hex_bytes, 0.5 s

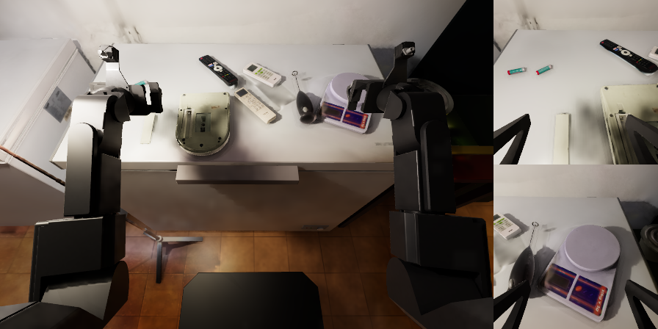R 310 379 440, 0 50 87, 100 -1 1, 99. L -269 385 435, -1 50 86, 100 1 0, 99. Base. Camera 530, 0 86 51, 100 0 0

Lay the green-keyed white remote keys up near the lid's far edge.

80080080080080080001980080080080080080002793E7FA7FE
